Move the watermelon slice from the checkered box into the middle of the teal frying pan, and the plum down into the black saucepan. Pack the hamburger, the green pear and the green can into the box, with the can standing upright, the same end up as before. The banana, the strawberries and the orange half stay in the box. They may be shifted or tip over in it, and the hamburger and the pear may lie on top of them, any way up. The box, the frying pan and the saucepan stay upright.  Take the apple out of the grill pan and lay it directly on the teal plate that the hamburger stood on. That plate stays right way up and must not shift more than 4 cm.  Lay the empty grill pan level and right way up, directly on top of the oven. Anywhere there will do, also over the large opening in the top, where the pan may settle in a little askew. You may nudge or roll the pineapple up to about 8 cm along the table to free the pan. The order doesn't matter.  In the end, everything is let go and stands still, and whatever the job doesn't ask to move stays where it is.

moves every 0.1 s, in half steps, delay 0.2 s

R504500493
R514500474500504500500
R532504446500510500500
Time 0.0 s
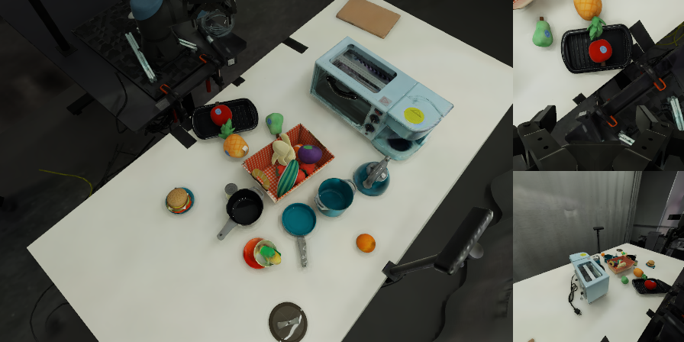C563 R468667449500600503401500487085

R555508410500516500500
R579520372498522502500
R601536338498528502500
R624558310498534502500
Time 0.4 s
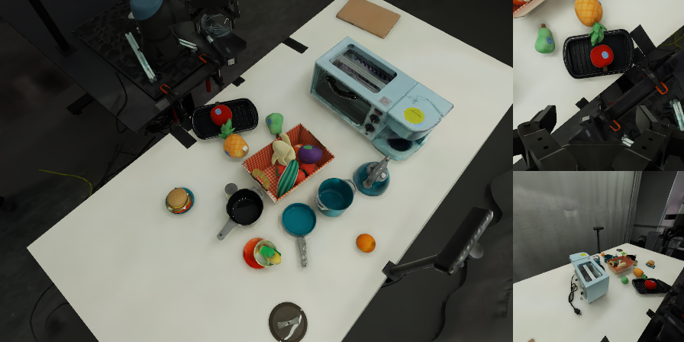C563 R472667441500600503400500492085

R643584290498538502500
R615574333498530500500
R624600327498532500500
R633626324498534500500
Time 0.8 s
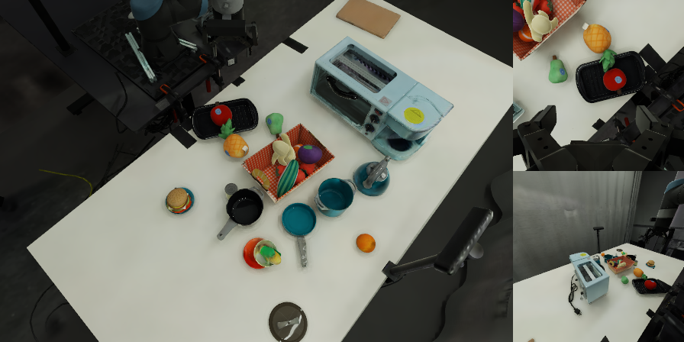C563 R487674418500600502400500506085

R606608362500528500500
R620636354500530500500
R626662354500532502500
R601636385500526502500
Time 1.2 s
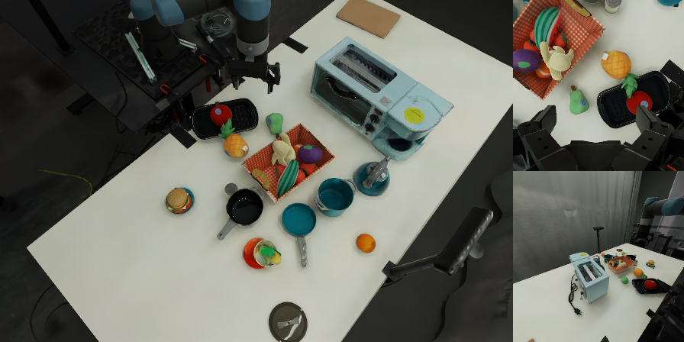C563 R501686399500600501402500518085

R607660384498528502500
R608676393498528500500
R609690397498530500500
R602692410498528500500
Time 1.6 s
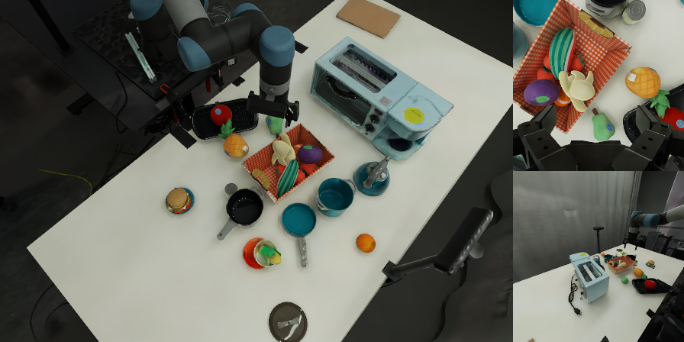C563 R514704384500600501404500530085

R585672429500524500500
R562634450500518500500
R539590470500512500500
R522556484500506500500
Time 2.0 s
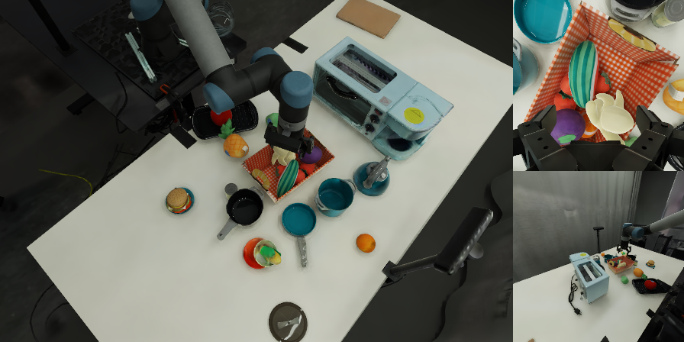C563 R526725373500600500408500540085

R512532492
R505518497
R502510500
R500508502
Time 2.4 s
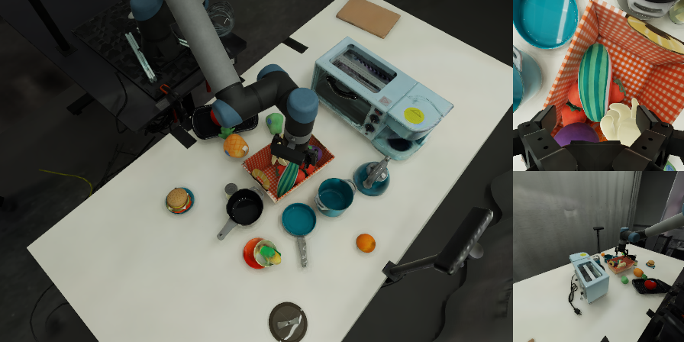C563 R529731371500600499409501542085

R500506502
R500504502
hold
hold
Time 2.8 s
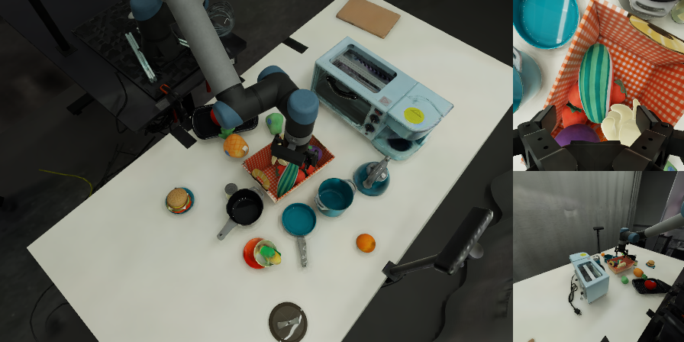C563 R529732371500600500409501542085

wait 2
R494510501
R490522498502502500500
R486532497
R482540496502504502500
R480544496
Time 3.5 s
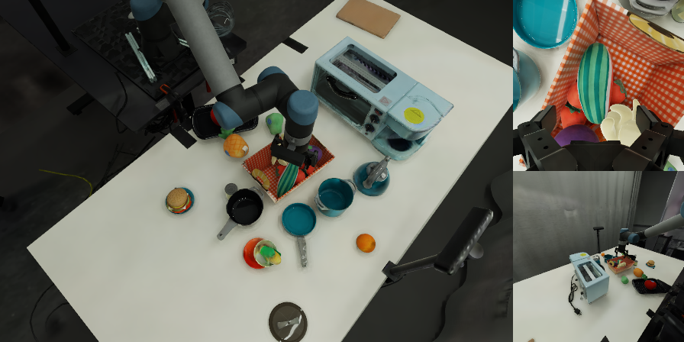C563 R528734371500600500410500543085

R480546496
R483540494
R487540495
R491542496
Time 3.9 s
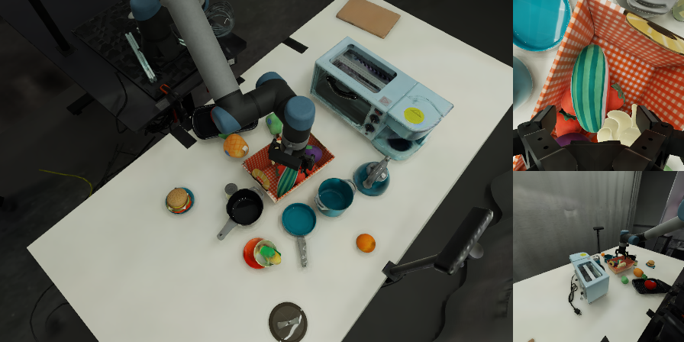C563 R527739371499600500410499544085

R493546496
R495548497
R494550499
R496548499
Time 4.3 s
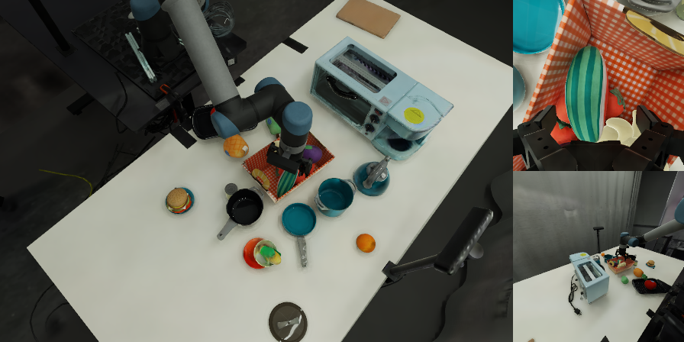C563 R526744371499600501410499544085

R496540499
R497532497
R497522497
R497514497
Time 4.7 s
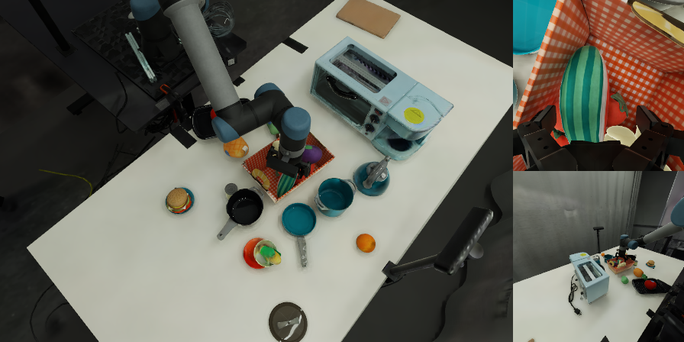C563 R526749371499600501410499544085

R497508497500502500460
R497504497500502500460
R496502499500502500460
hold
